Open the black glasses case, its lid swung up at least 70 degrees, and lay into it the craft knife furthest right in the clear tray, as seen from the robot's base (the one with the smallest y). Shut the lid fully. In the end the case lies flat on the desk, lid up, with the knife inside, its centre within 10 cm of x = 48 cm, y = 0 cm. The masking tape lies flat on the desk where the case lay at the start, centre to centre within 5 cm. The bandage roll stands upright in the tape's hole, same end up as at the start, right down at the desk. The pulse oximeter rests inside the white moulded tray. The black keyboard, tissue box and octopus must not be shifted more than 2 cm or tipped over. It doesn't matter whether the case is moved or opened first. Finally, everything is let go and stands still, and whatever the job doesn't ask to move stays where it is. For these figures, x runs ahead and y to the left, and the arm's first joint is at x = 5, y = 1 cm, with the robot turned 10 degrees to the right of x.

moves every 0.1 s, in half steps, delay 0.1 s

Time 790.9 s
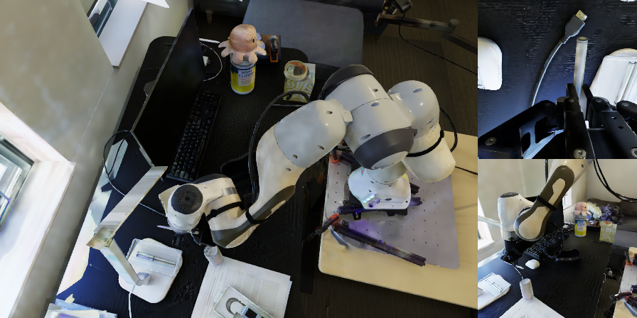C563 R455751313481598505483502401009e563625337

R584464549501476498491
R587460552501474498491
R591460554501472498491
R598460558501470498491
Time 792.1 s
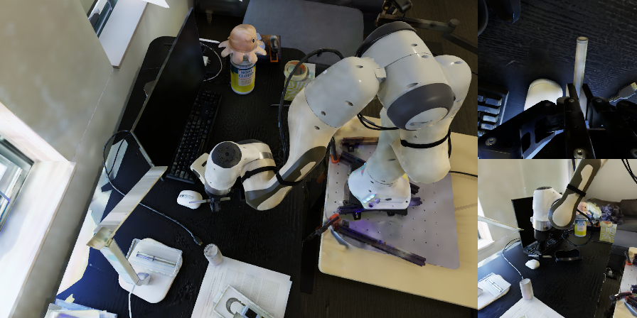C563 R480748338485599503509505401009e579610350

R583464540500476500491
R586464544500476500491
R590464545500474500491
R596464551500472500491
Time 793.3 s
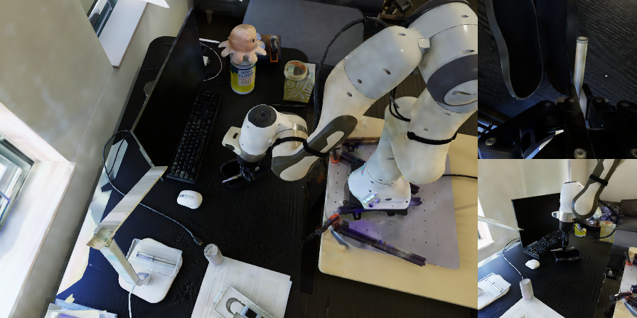C563 R506746361489599501535505407009e597602357

R569504538501478503491
R553508523501482503491
R539508510499486504491
R528508499499490504491
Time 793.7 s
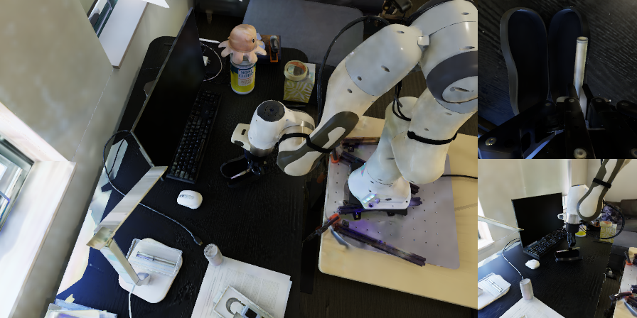C563 R513749367490599501541505409009e598601358

R522510497499490504491
R520514499501492503491
R518516498501492503491
R516518497501492503491
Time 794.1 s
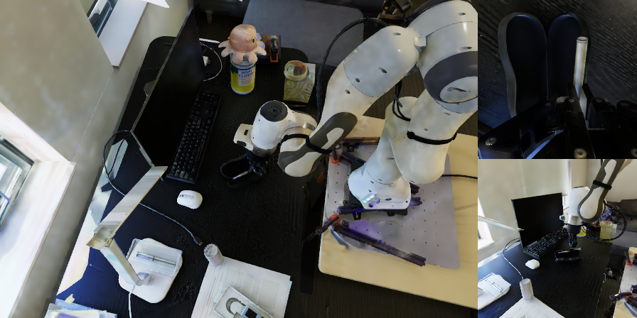C563 R514751368489599500542505409009e597602358

R516516497499492502491
R516512497499492502491
R515504495499490502491
R513498494501490503491
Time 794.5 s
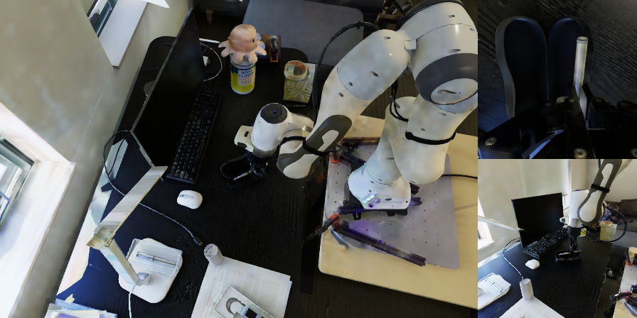C563 R515755368490599500542505409009e594603358

R511494493501490503491
R511492493501492503491
R511492493501492503491
R512492491501492503491
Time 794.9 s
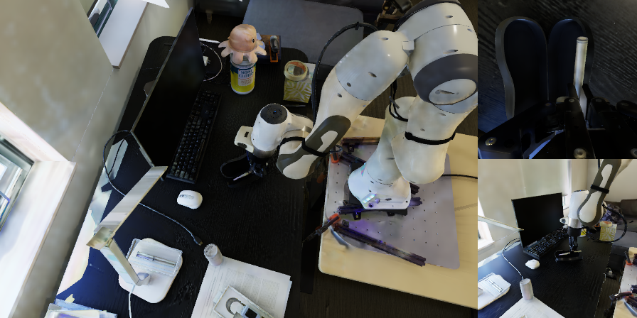C563 R515755368489599500543505410009e594603358

R512492491499494502491
R511492493
R508490496
R504488499
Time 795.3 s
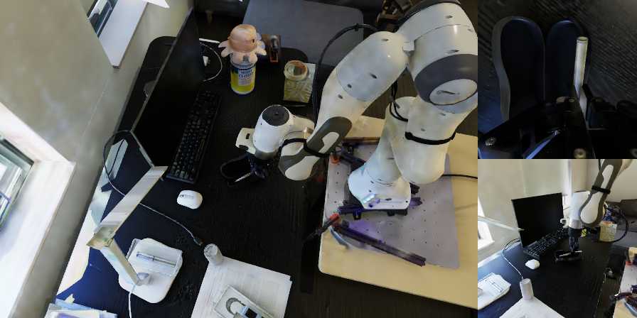C563 R516755367489599500546505411009e594603358

R502490501
R502492501
hold
hold
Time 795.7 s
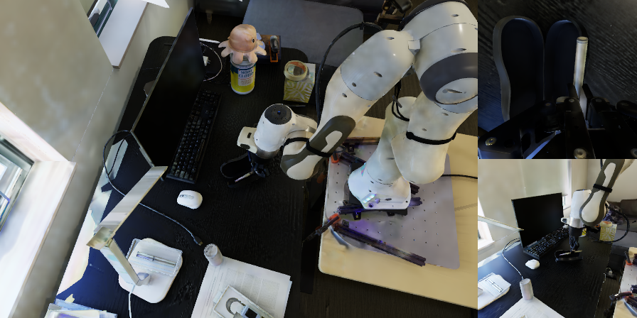C563 R516754367488599500545506411009e596602358

hold
hold
hold
hold
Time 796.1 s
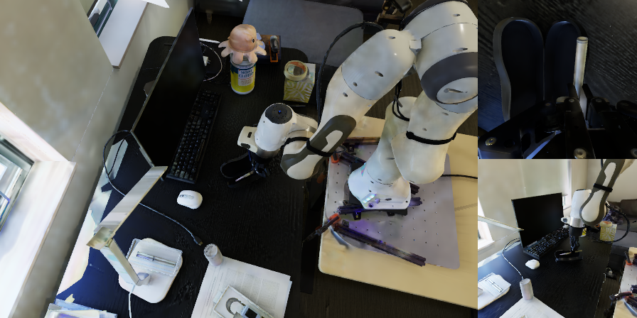C563 R516754367488599500545505411009e596602358

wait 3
R496502501
R496502501
R496502501
R496502501
R493506513495500502491
R489510524489502507491
R487526529487502506491
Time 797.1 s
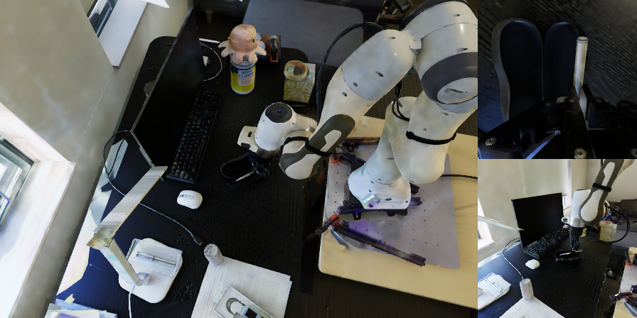C563 R517754367488599498545503411009e596602358

R482542532491502507491
R481562523
R478578513
R478586507
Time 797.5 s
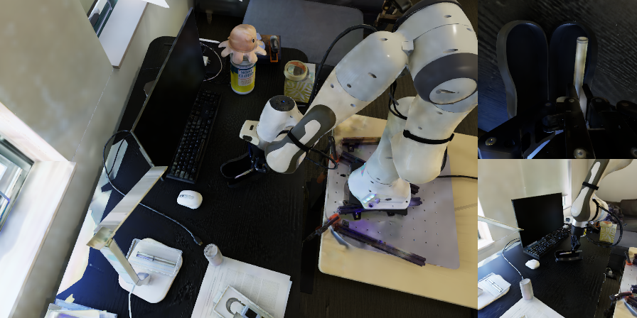C563 R516758370484598491544499410009e591604359

R480586503
R481574506
R485560507
R488540510
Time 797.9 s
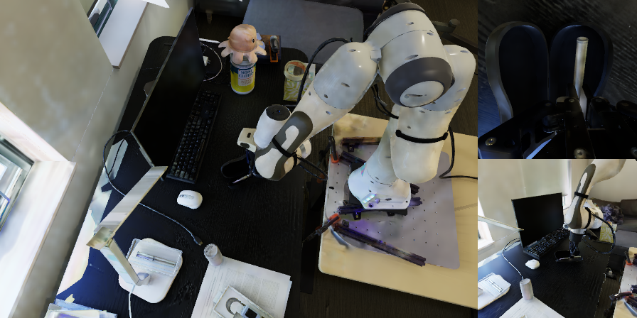C563 R514766369484598491544499410009e581608361

R490526511
R492516510
R494512511
R497510509504502501514
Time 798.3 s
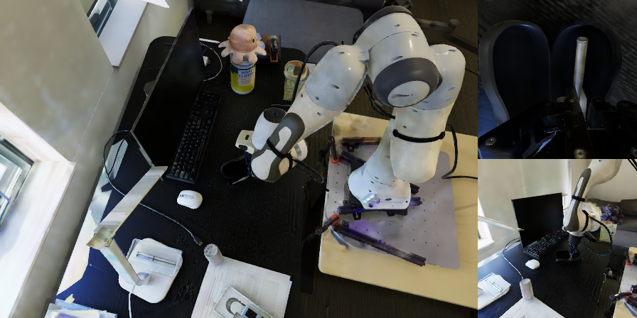C563 R513769370485598491544499410009e578611362

R497512509504502499510
R497512508503500499510
R498510506
R499508504
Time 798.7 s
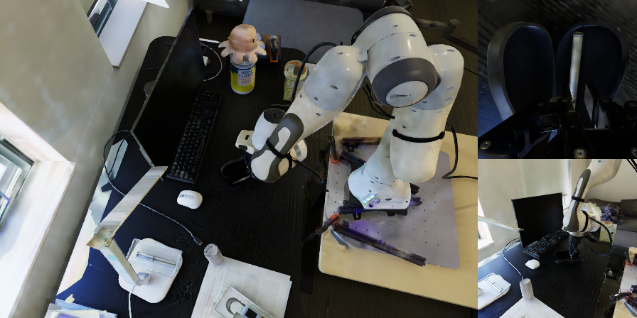C563 R513770370484598492544499410019e577611363

R499504504
hold
hold
hold
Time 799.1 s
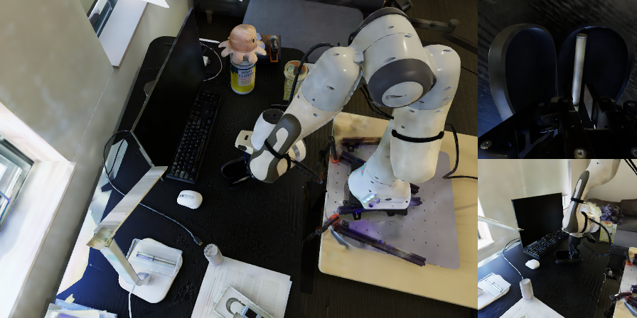C563 R513771371485598492543500410019e576612363

R501498496
R501498496
R506474500
R509450503
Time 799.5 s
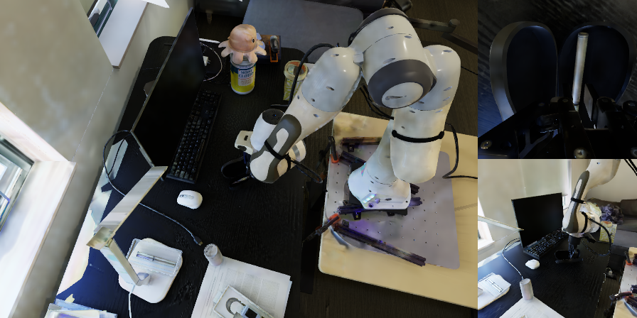C563 R512771371485599493545500411019e577611362

R518414504
R525380501
R519372519499504497495
R510376538500506494495
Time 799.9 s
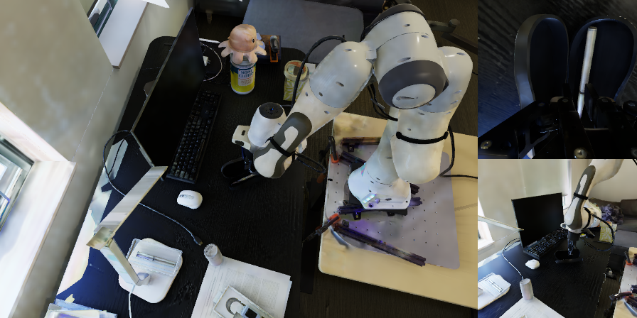C563 R511763374486599494546501411019e582608361

R494412557502506488481
R481450570503506486486
R463480574505504485486
R466498554505504487500
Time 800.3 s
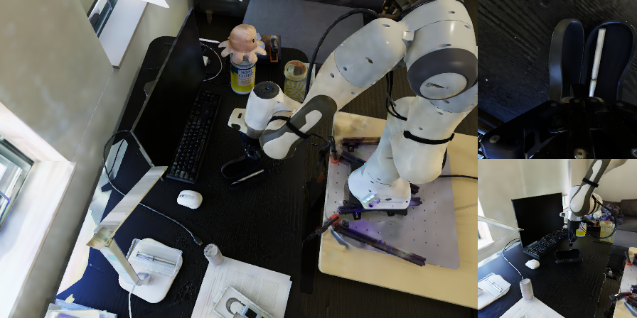C563 R509750382490599496545501411000e593603361

R461518556505504485500
R457536561504504482500
R461538556504504484500
R470552542502506488500
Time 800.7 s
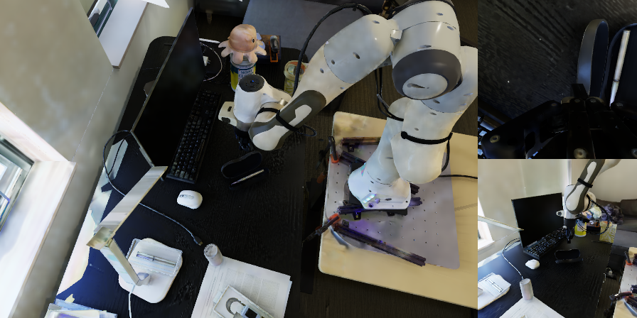C563 R503751391497600500546501411000e586606363

R481562523501506492500
R493564508500504494500
R495548502
R494540498
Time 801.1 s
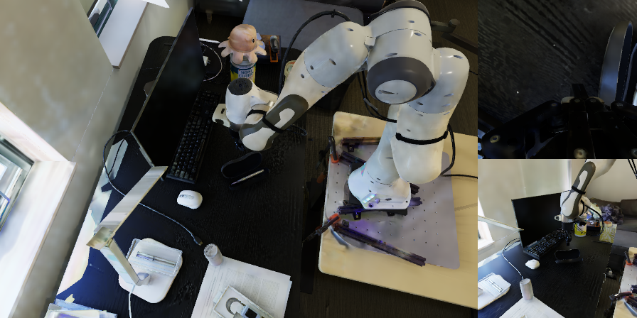C563 R502759394501600501545500411000e579610364

R493532495
R494526494
R494524494497506503500
R494524494497506503500
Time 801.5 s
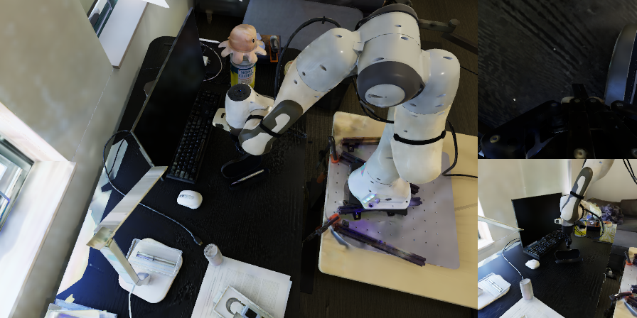C563 R502763394501600502546501411000e575612365

R494524492497506503500
R494524492495506502500
R496524492495506502500
R496518494495508502500
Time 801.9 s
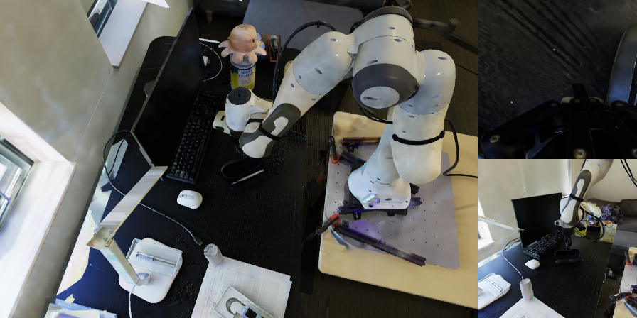C563 R502766393501600502547502412000e573614365

R494512494495508502500
R494506494495508502500
R492504493495508502500
R492502493495508502500
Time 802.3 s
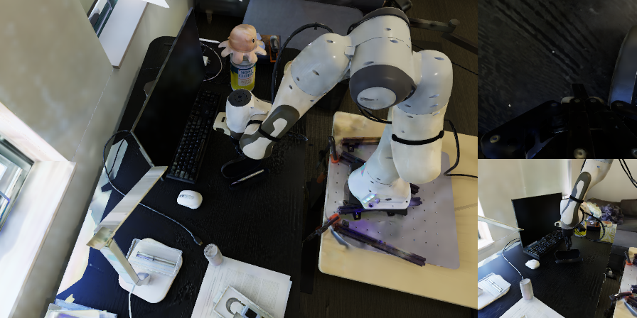C563 R503767394501600503547502412000e572614365

R492502493495508502500
R493502495495506502500
R496504499
hold
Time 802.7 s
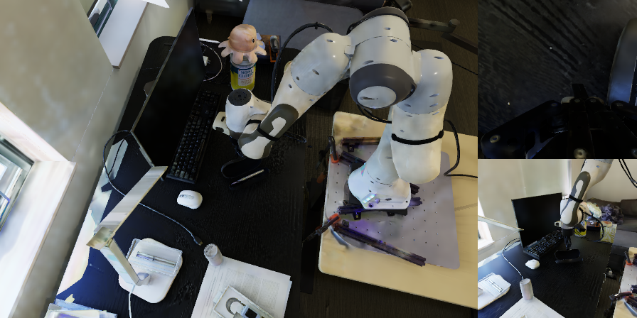C563 R502767393500600501544500410000e572615365

hold
hold
hold
hold
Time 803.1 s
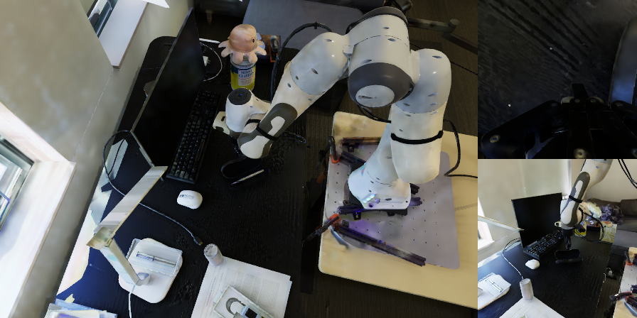C563 R501768393500600500543500410000e572615366

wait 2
R508496484
R517494466
R523484453
R531474443
R535458443
R539442444
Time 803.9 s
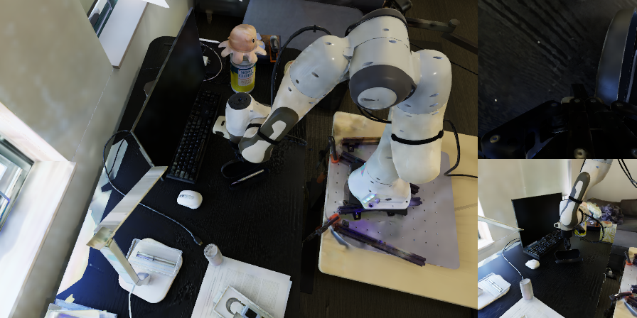C563 R502768388500600500545499411000e572614364

R545434446
R550432450
R555442447
R560452445
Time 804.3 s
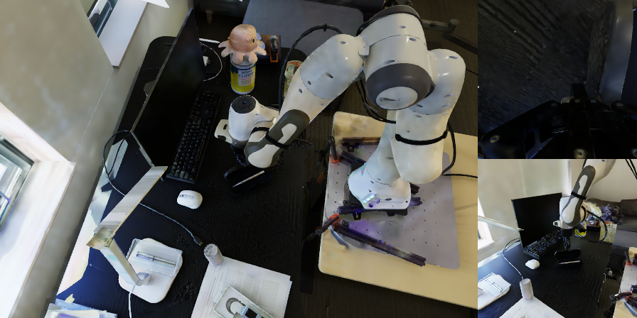C563 R503763380499600499545500411000e578610361

R561470443
R561484443
R557498446
R552506451
